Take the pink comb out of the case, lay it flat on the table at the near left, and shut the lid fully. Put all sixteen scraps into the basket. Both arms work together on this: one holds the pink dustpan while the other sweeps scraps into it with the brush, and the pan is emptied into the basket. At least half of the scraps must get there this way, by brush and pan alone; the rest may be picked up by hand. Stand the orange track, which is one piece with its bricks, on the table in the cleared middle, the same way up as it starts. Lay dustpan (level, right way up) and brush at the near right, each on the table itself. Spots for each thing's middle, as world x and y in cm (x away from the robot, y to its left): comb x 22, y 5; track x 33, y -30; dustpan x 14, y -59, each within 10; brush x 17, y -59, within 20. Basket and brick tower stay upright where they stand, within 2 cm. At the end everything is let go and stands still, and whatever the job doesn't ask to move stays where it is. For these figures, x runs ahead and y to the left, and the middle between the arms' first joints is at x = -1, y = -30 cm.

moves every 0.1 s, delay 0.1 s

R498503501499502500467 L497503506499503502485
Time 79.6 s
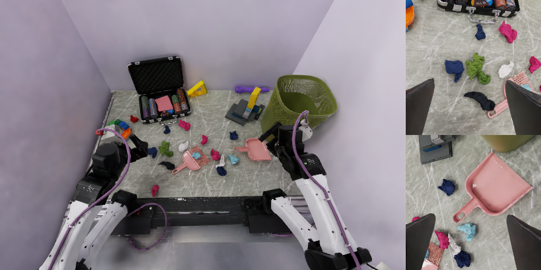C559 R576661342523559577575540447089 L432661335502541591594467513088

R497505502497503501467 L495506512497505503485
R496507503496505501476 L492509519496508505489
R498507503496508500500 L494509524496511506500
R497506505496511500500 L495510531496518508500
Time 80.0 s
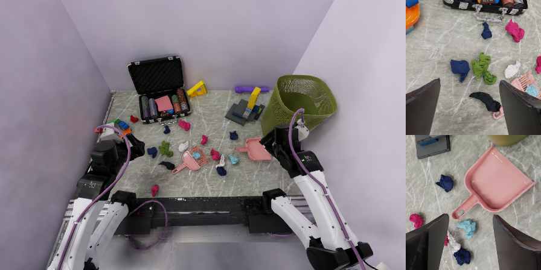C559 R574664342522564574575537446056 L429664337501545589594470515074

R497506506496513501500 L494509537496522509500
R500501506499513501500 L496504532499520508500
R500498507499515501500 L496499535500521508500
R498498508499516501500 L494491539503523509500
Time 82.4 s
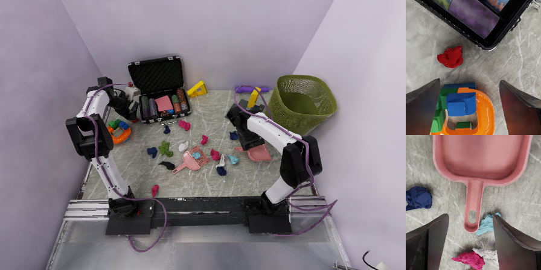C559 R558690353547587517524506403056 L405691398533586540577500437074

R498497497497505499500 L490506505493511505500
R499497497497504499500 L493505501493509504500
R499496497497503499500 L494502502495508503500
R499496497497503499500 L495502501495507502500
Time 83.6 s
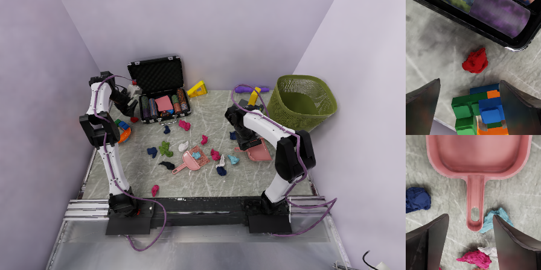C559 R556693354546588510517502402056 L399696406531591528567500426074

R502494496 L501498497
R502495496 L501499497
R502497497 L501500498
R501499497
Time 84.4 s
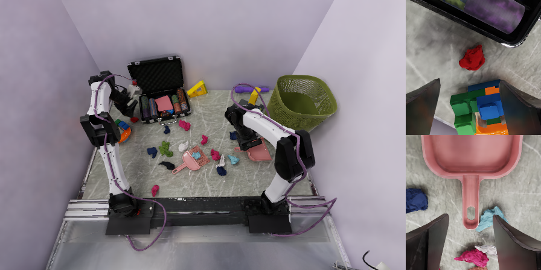C559 R556691353548587508516500401056 L399695404531592525565498424074

R500500502
R500500502
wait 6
R503505502 L500502501501498500488
R504511502 L500503501501497500488
R507522502 L501507500501494500491
R510533500 L502508498500491500500
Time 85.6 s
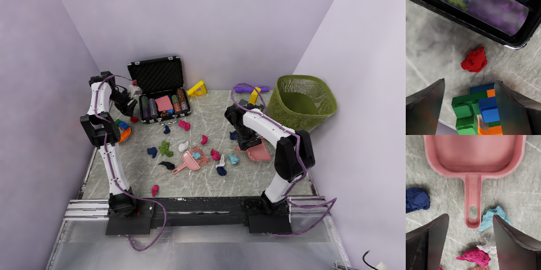C559 R556692353547588509516501401056 L399697405531592526566499425062

R511537498 L502511498501488500500
R510535501 L501507502503487501500
R507524503 L499498504505489502500
R505517502 L497495507507492502500
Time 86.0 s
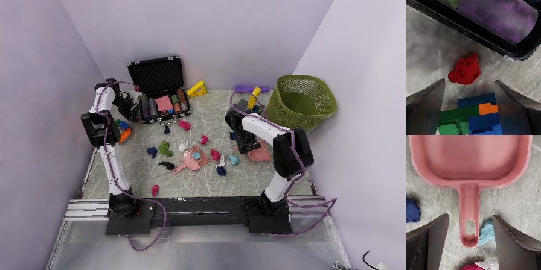C559 R557701353548588507515500401056 L401707403531592523571494430062

R505513501 L497495506506495502500
R506512499 L498496504505496502500
R507511497 L498494503504497502500
R508511496 L498495501504497501500
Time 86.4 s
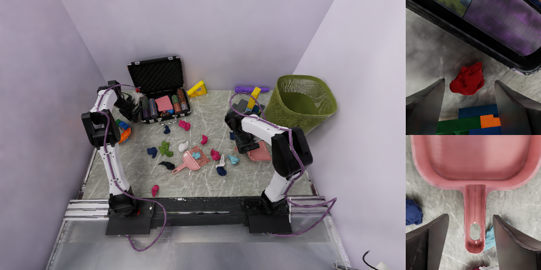C559 R557703354547588509516502401056 L401710404529592526573496432062

R508510495 L498495500503498501500
R508511495 L499496499503498501500
R508510495 L499495500503498501500
R508509495 L499497500502498501500
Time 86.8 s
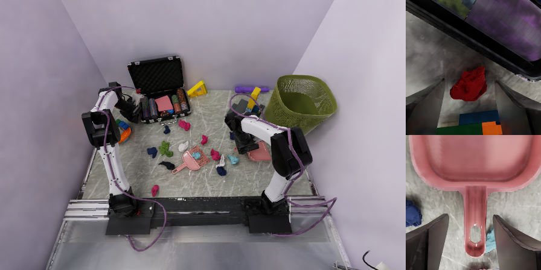C559 R557704354547588510516503401056 L401713405529592527574497432062

R508507495 L499494499502498501500
R508507495 L499493498
R508507495 L499494497
R508507495 L500493496
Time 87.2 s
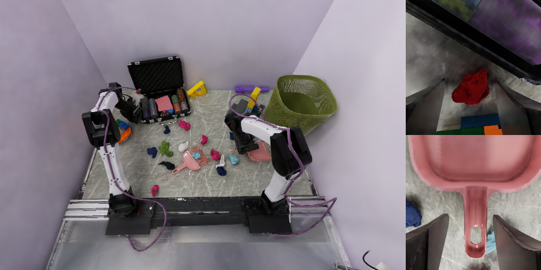C559 R557705354547588510516503401056 L401713405528592529574498432062

R507505495 L500493496
R504503498499500499460 L500493496501498500460
R502501500500500499460 L500493496500498500460
R501500500500500500460 L499493497500498500460
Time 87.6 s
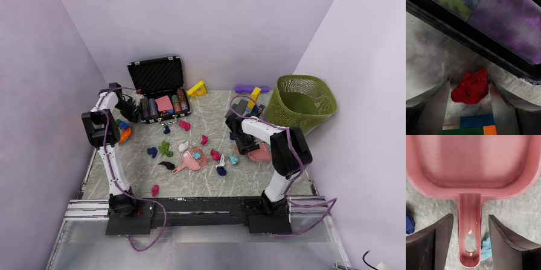C559 R558706353548588508516501401036 L401713405528592529574499433040

R500500500500500500474 L499494499501499500471
R500500500500501500474 L499494500501499500471
R500500500500501500474 L499495500501500500471
L499496502
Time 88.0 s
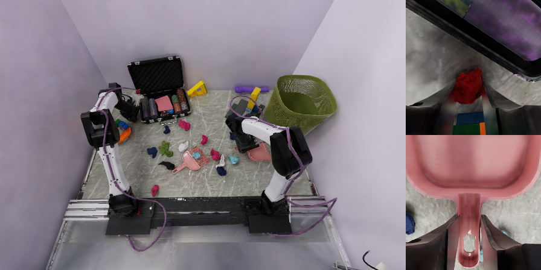C559 R558706353548587508516500401027 L401712404528592529575498434030

L499499501
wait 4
R497493499500500500490
R494487498500499500490
R486474496500495500490
R479462495501492500490
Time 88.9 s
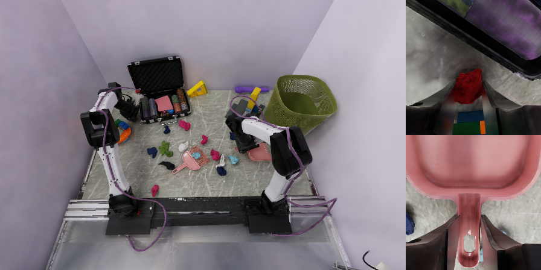C559 R559706353548587508516500401027 L401711404528591530575499434030

R472459498502485501490
R470461499502479501490
R473467500502475501490
R475471503501472500490
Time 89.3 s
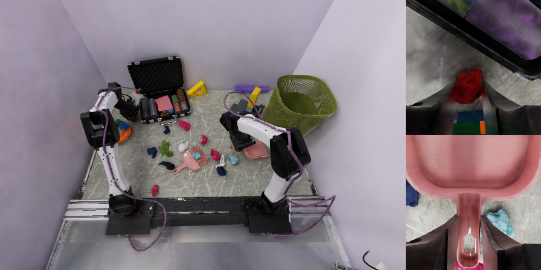C559 R551700353547587513528499404027 L401711404528591530575499434030

R475475506502470500490
R474477510503469501490
R473478514504468502490
R472478518505468503490
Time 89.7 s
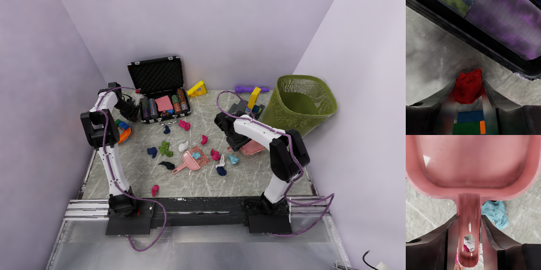C559 R546697352544587521551495414027 L401711404528591530575499434030

R470478522506467504490
R469478523507467504490
R468479525507467505490
R467479526507467505490
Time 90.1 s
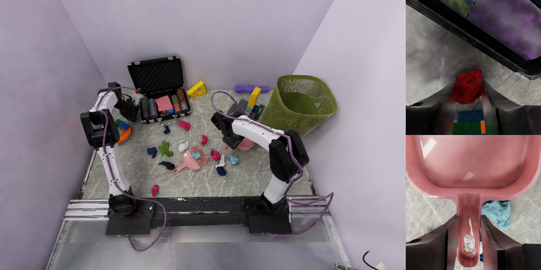C559 R541697355538588529572492431027 L401711404527591530575499434030

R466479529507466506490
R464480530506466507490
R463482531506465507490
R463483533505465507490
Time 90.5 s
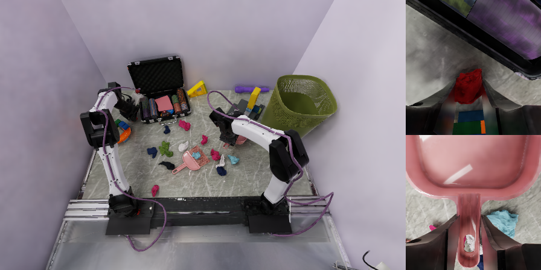C559 R537696360528588539588493453027 L400711405527591530575499434030

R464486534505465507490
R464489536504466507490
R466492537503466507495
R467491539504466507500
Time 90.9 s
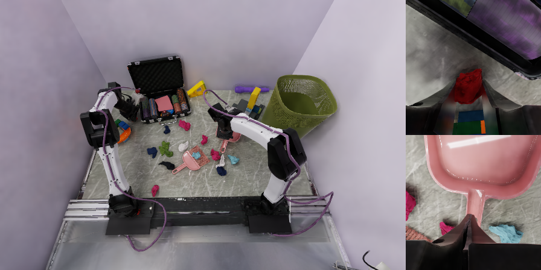C559 R530695368513589544598494483000 L400711405527591530575499434030

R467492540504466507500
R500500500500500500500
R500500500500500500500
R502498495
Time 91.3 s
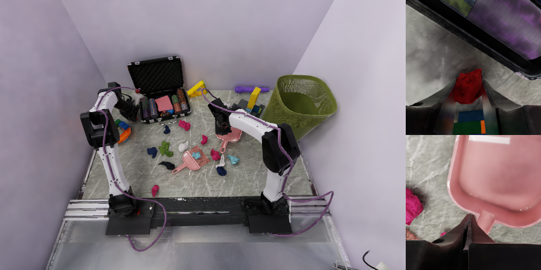C559 R529698373507590543600493498000 L400711405527591530575499434030

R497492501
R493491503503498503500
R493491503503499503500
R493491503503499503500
